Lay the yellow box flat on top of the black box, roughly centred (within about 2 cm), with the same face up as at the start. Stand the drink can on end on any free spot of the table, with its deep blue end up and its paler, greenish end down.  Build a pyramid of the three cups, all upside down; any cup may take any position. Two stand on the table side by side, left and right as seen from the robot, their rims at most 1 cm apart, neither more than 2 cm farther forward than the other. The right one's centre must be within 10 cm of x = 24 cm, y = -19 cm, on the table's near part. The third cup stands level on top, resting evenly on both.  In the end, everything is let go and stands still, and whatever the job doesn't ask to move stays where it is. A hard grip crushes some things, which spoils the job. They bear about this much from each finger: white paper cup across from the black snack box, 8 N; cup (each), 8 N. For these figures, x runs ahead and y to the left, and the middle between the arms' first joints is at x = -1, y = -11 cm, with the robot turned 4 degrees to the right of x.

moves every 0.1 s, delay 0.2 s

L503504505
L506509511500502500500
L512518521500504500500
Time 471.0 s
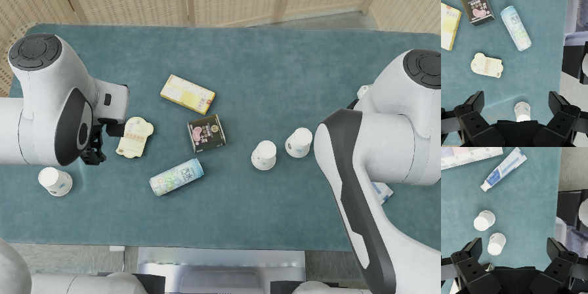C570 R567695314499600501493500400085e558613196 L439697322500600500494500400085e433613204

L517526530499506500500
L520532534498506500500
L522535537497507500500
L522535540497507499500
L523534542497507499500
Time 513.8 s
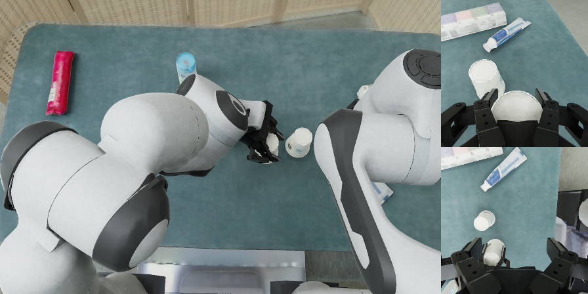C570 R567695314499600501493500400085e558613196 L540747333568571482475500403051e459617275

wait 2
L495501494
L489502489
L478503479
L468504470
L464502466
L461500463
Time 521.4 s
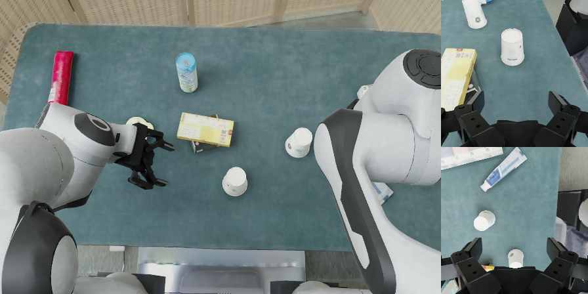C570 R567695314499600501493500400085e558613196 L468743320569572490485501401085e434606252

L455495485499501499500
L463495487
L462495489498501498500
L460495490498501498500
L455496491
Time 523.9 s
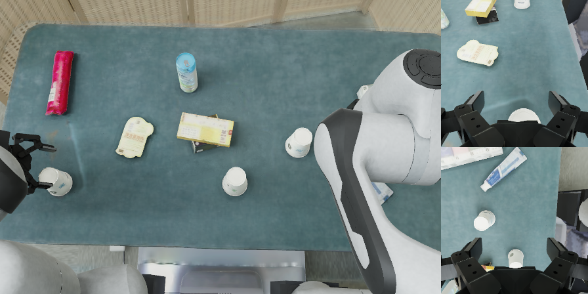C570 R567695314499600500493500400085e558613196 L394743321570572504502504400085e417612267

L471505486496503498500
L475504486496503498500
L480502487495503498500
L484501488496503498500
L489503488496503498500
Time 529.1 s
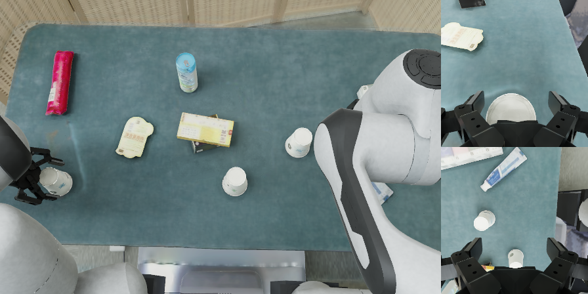C570 R567695314499600500493500400085e558613196 L395759316571570497498498400085e413619280

L501510507502497500500
L501509505
L501507502
L499504501
hold
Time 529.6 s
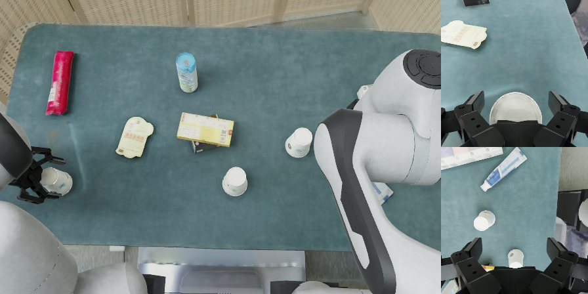C570 R567695314499600500493500400085e558613196 L395761317571571500500500400085e412620281

L498498501
L498497502
L498497502
L498497502
L499497502
L500498501
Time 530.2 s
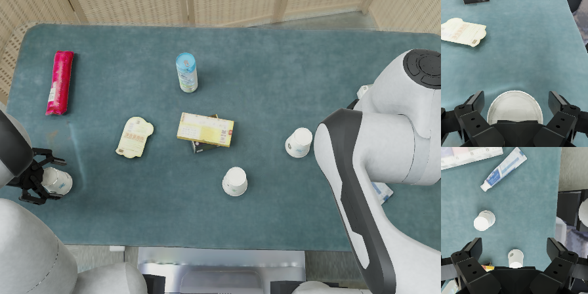C570 R567695314499600500493500400085e558613196 L395762317571571500500500400085e412621282

L501498500
L501498500
L501498500
L501498499500500500466
L501498499500500500466
L501498499500500500467
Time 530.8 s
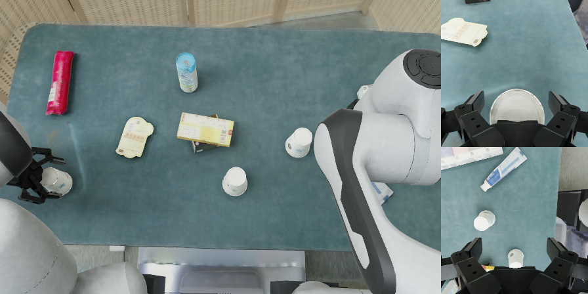C570 R567695314499600500493500400085e558613196 L395762318571571500500500400084e412621282

L501498499500500500482
L501498499
L501498499
L501499499
L501499499
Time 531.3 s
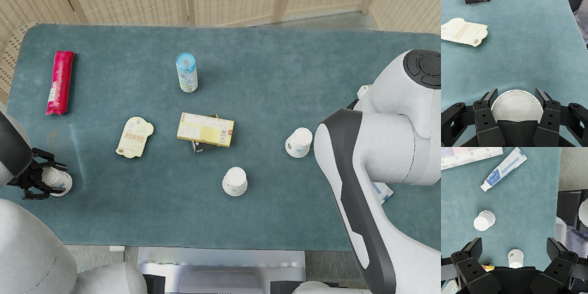C570 R567695314499600500493500400085e558613196 L395762318571571500500500400051e412620281

L501499498
L501500498
L501500498
L501500498
L501486499
L501472499
L500457499
L499446497
L499457496
L500472495
L502489494
L502500493496501501500
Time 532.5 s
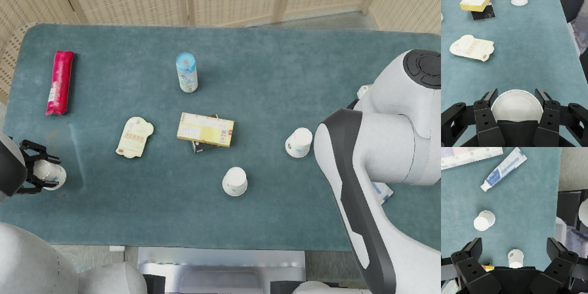C570 R567695314499600500493500400085e558613196 L394748319571570502501503400051e415615272

L501505494495501501500
L499505495496501501500
L498504497497501501500
L498503499
L498503500
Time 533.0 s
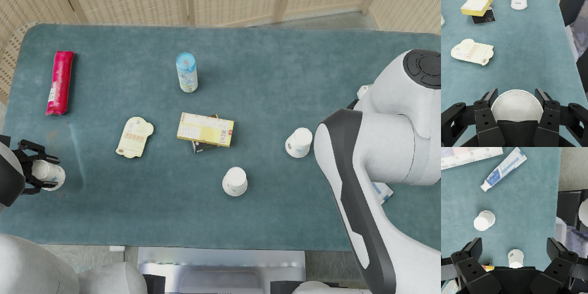C570 R567695314499600500493500400085e558613196 L395746318571570502501502400051e416613269

L498503501
L497503501
L497503501
L497502501
L497501502
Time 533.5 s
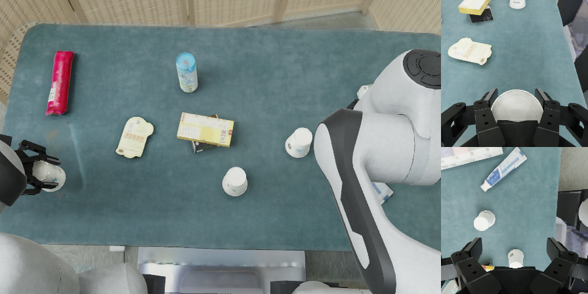C570 R567695314499600500493500400085e558613196 L396746317571570500501500400051e416613269

L497500502
L498500502
hold
hold
hold
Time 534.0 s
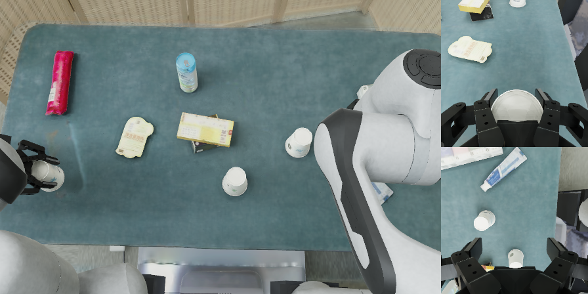C570 R567695314499600500493500400085e558613196 L395747318571571500501500400051e416613270

hold
L508500500
L515500500
L530501500500502500500
L544501499500503500500
L548500500
L554497500501502500500
L555494501
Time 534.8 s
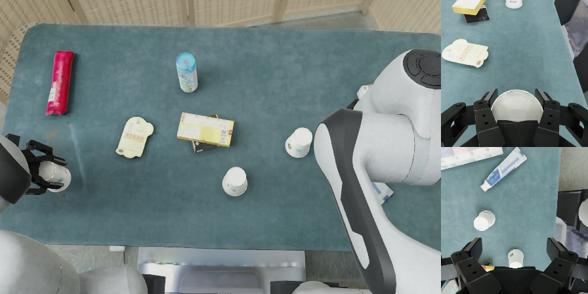C570 R567695314499600500493500400085e558613196 L400749317571571496496498400051e417613270

L555492502503499500500
L556492502503499500500
L557493502503499500500
L557493502503499500500
L557494502503499500500
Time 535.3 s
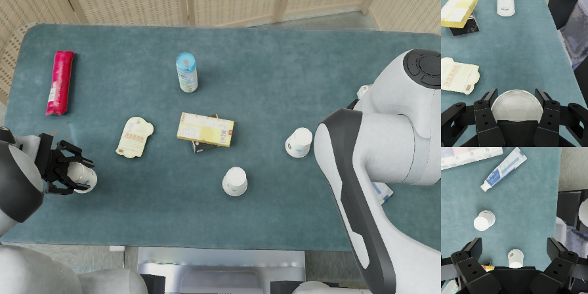C570 R567695314499600500493500400085e558613196 L418750316570571491490497401051e422611267

L557494501503499500500
L555494500503498500500
L555494500502498500500
L555494499502499500500
L553494499
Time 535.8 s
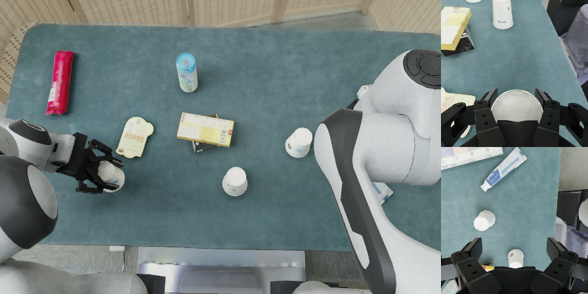C570 R567695314499600500493500400085e558613196 L437750316570570488485498401051e427609263

L553495499502499501500
L553495499502499501500
L552495498502499500500
L552495498502499500500
L551495498502500500500
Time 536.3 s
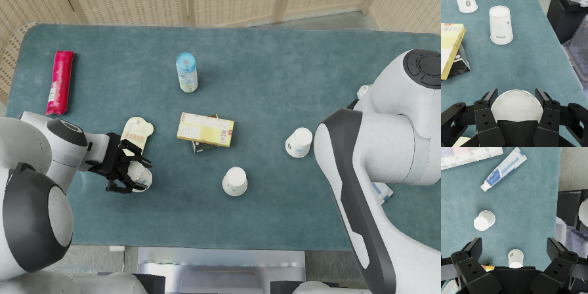C570 R567695314499600500493500400085e558613196 L455751316570570486482498402051e432608261

L550495498
L550496498501499501500
L550496497501499501500
L548497497501500501500
L548500497
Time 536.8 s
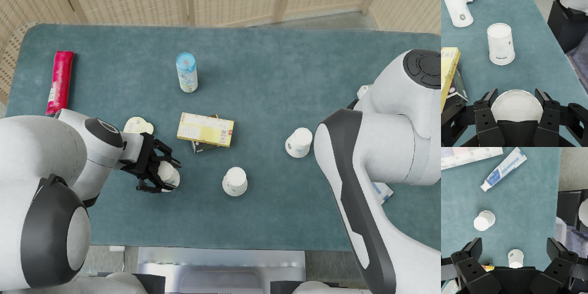C570 R567695314499600500493500400085e558613196 L474751316569570483477499403051e437608261

L547504499501500500500
L544506501
L537513503
L529518504
L522520505500498501500
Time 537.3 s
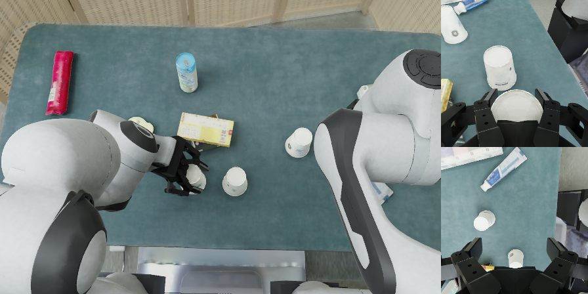C570 R567695314499600500493500400085e558613196 L491751313569570481473500404051e442608261

L515518505
L511517505
L508514505
L506511505
L505510504
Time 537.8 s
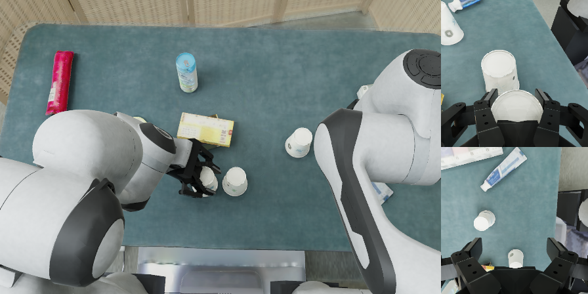C570 R567695314499600500493500400085e558613196 L498756313568571480473498404051e446610267

L505510504
L505509504
L506509504
L506509504
L505508504
